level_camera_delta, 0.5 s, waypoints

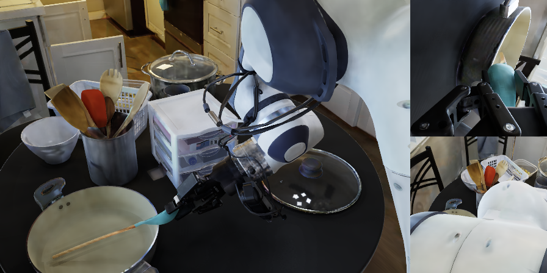R -63 599 601, -84 49 -25, -38 -84 -38, 37. Camera 702, 0 56 83, 100 0 0

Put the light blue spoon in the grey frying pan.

R501500498500500500463
